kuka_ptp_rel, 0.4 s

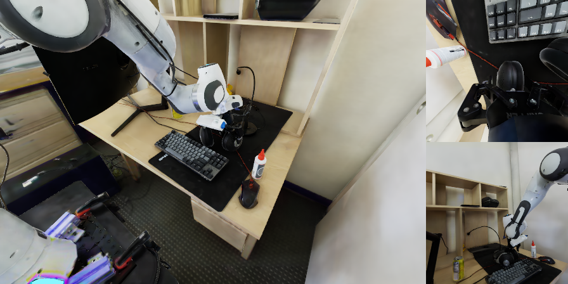R joints -5 41 -4 -100 -24 149 19, 694 -139 56, 14 -27 -95, 17 95 -25, 85. Camera 161 -418 555, 62 45 -65, 58 -81 -1

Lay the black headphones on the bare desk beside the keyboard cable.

PTP_REL {A1 0.21, A2 -0.03, A3 -0.09, A4 0.09, A5 -0.29, A6 -0.29, A7 0.44}
GRIP(37.2)
